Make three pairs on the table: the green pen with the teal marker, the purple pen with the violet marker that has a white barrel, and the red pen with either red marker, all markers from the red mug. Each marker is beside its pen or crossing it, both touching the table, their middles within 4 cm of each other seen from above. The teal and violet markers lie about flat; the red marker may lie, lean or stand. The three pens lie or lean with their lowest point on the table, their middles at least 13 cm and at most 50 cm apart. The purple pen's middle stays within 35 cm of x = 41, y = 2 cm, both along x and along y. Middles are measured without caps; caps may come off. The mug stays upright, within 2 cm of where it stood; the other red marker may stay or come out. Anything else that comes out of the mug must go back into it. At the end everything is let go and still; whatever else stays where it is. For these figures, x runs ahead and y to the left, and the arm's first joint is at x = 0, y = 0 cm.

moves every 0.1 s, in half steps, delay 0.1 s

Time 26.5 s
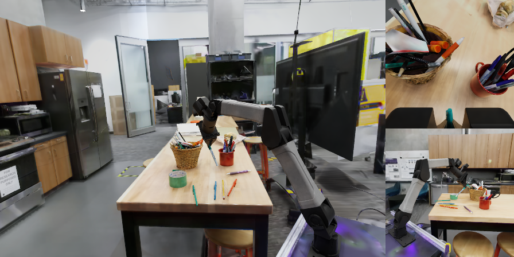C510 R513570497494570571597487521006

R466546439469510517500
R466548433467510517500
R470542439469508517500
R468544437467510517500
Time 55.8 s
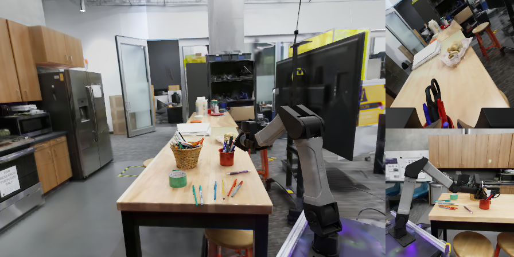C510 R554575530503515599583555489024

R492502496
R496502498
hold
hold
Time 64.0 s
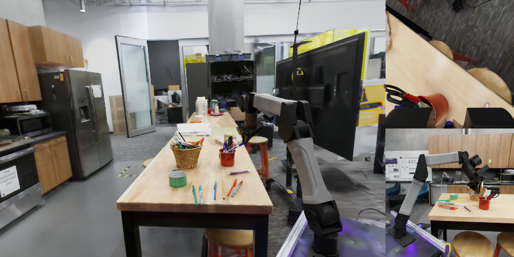C510 R561571511519584551544539419008

R506578454471522519500
R506576452471522521500
R506568454473520517500
R506558456477520517500
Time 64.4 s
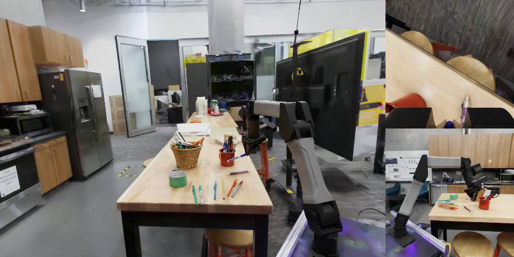C510 R562585503516593533533526409008

R504556458479520517500
R505548464483516515500
R503538472486516512500
R503532478490514510500
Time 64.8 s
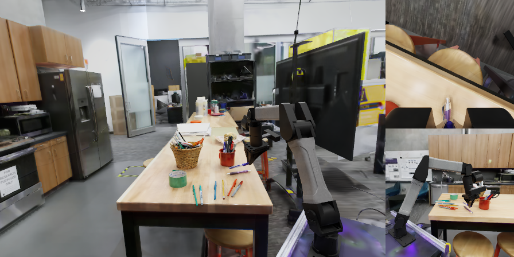C510 R563592499513596523527519405008

R503532476490512510500
R505530478492512508500
R505524484496510506500
R504518488498508504500
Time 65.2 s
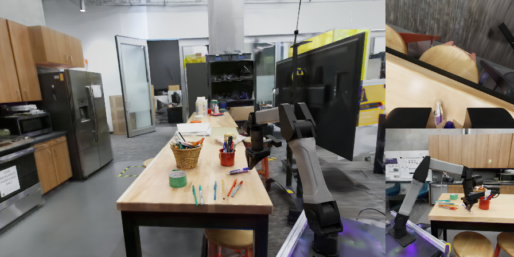C510 R563598496511598518523515404008

R504514490500506504500
R504514492500506502500
R506516490500506502500
R506514492500506502500
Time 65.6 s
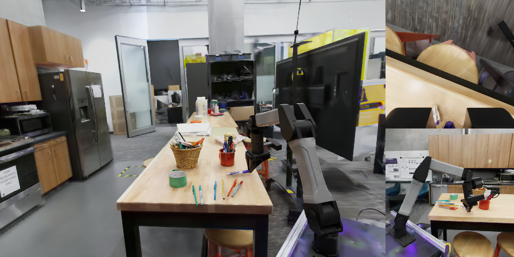C510 R563601496510598518522515404008

R506510490
R506502492
R506500492
R506500492
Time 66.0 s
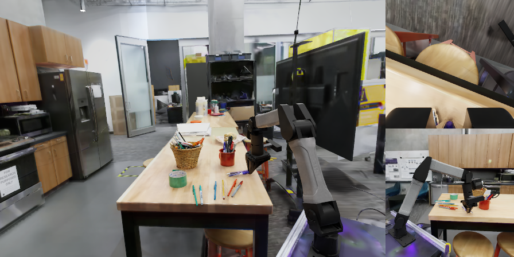C510 R563602496510598517522514404008

R506500492
R506500492
R506498494
R504496496
R502496498
